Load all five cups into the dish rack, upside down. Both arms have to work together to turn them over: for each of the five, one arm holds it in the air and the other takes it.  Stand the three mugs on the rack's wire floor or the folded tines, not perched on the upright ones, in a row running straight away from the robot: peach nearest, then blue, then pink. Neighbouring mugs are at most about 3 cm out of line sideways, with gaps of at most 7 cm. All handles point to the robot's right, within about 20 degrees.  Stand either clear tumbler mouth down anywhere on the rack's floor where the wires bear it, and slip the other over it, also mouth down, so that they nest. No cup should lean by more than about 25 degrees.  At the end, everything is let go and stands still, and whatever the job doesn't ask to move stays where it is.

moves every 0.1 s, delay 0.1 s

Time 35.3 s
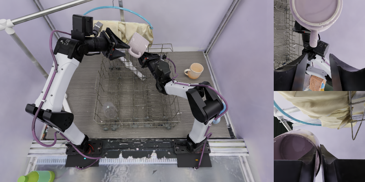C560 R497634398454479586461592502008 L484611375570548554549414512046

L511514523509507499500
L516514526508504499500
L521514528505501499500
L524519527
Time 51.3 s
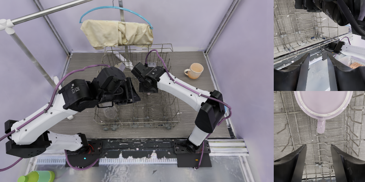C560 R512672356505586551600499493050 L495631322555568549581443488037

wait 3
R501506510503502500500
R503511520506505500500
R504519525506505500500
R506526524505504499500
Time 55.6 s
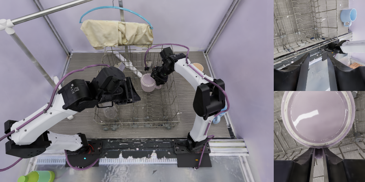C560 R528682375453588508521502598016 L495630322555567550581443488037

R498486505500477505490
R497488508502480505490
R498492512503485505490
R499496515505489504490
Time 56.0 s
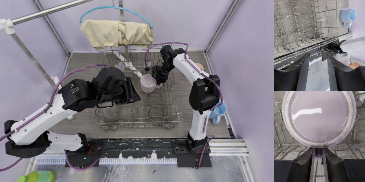C560 R527682375450587495503507600016 L495630322555567550581443488037

R501502515506493503490
R501507514506494502490
R502507514507495501490
R502506514506496501490
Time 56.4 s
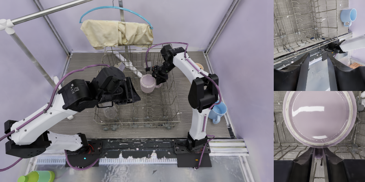C560 R527682375448585493499507600016 L495630322555567550581443488037

R503506513505498501521
R502505513505498500521
R503505509503498500520
R502501500499498500500
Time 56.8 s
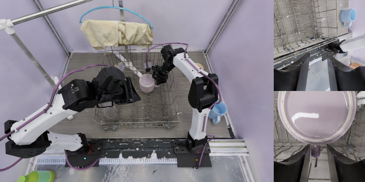C560 R527684379449586497497502600036 L495630322555567550581443488037

R513483493496500500500
R522467492495501500500
R537445490497511503500
R549428487500521505500
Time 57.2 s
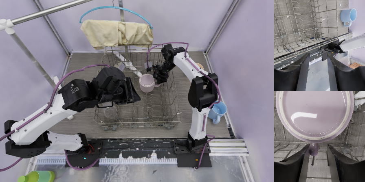C560 R531681380449586497497501600036 L495630322555567550581443488037

R562427472501529507500
R566423460503534508500
R570441446500537509500
R577464442496540507500
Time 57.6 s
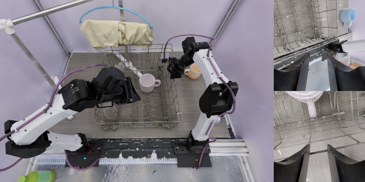C560 R553662375447583519526494596036 L495630322555567550581443488037

R576489441492541507500
R567500443492539508500
R559504444495538508506
R555504445497539507506
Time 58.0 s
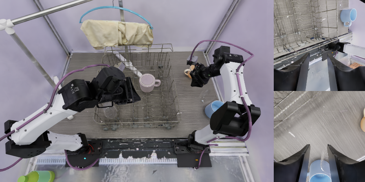C560 R581663357456584533564503577038 L495630322555567550581443488037

R548504448499538506507
R543504452501536505500
R536506457501533504505
R531507460501530503500
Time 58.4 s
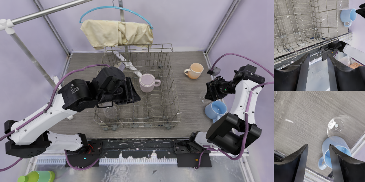C560 R598668340471584546589506546045 L495630322555567550581443488037

R524506466501527503505
R520504470502524502500
R514502475502521502500
R510501478502518502500
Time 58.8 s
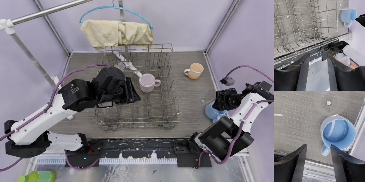C560 R608673329484584551598506521049 L495630322555567550581443488037

R503498487502512502500
R498495494502507503500
R494493500503503502500
R493492502503502503500
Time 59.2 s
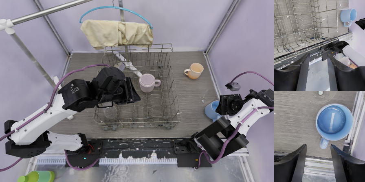C560 R610674325488585552599506513049 L495630322555567550581443488037

R493492502503502503500
R493492501503502503500
R493492501503502503500
R494492502503502502500
R494494503502501502500
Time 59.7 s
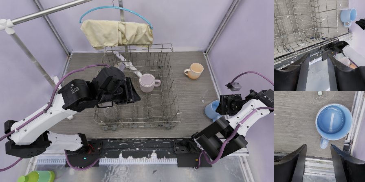C560 R610673325489584554599506511049 L495630322555567550581443488037

R496496502
R497498502
R499498502
R500498502
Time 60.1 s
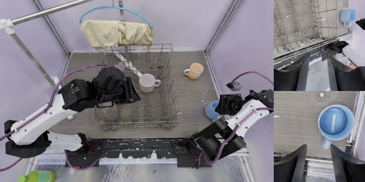C560 R609672326488583554599508509049 L495630322555567550581443488037

R501499501
R502499501
hold
hold
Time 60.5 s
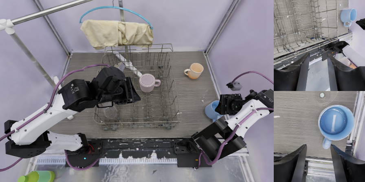C560 R609672326488583555599508509049 L495630322555567550581443488037

hold
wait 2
R503509511501500498500
R506518522502501497500
R503527528503501497500
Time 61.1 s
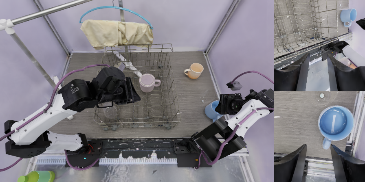C560 R609672327488583555599507510049 L495630322555567550581443488037

R501536528501502498500
R502541521500502498500
R504541517500503497500
R506541511500503498500
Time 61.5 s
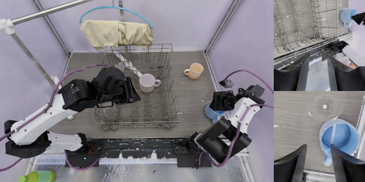C560 R606682335486582556599508514049 L495630322555567550581443488037

R505538508499503498500
R503532505499502498500
R500529502498502499500
R501521500498502498500
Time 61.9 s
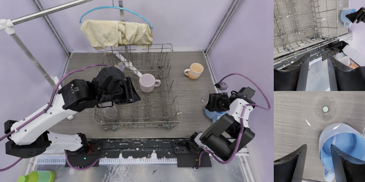C560 R605691337485582556599509514049 L495630322555567550581443488037

R503515499498502498500
R503510498498502498500
R503509497498502498500
R502509496498502499500
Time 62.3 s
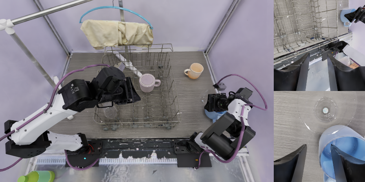C560 R605693338485582556599509513049 L495630322555567550581443488037

R502509495498502499500
R501508496498502499460
R501506497498501499460
R501503499499501499461
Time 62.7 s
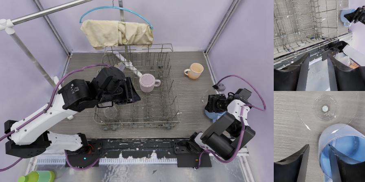C560 R606695337487583555599508512011 L495630322555567550581443488037

R500501500500500500489
R499501500500499500494
R500501500500499500495
R498502498499499500495
